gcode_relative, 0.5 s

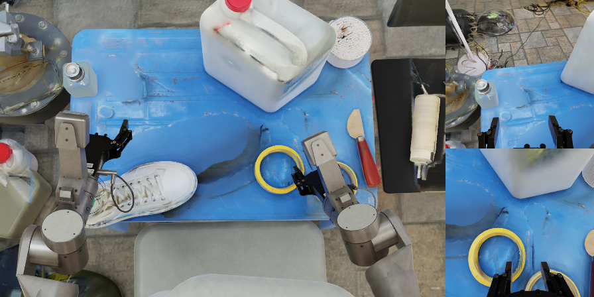R 298 -158 67, 55 21 -81, 37 -93 1, 41. L 365 224 215, 81 -14 -57, -15 -99 2, 70. Camera 124 19 1271, 18 -1 -98, -3 -100 0

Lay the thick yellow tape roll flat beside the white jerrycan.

T1 G91 G1 X8.6 Y4.3 Z0.2 A0.0 B0.0 C0.0 S42.2
